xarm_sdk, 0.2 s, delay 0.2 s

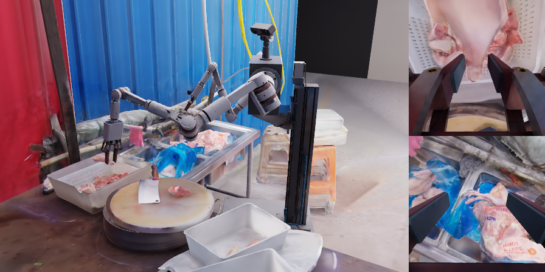R 542 -272 188, 52 0 -86, 0 -100 -1, 78. L 747 564 171, 15 3 -99, -61 -78 -12, 33. Base. Head 41 34. Camera 70 2234 929, 13 -93 -34, -99 -14 0
right.set_servo_cartesian([542.5, -271.6, 188.2, -179.6, -31.0, -0.4])
right.set_gripper_position(850)
left.set_servo_cartesian([746.8, 564.4, 171.3, -173.3, -5.5, -38.9])
left.set_gripper_position(358)
base.move(0.0, 0.0, 0.0)
head.move(41.0, 34.3)

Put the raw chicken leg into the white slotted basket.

right.set_servo_cartesian([542.5, -271.7, 188.1, -179.6, -31.0, -0.5])
left.set_servo_cartesian([755.1, 558.2, 103.5, -173.5, -4.9, -38.3])
left.set_gripper_position(0)
base.move(0.0, 0.0, -0.1)
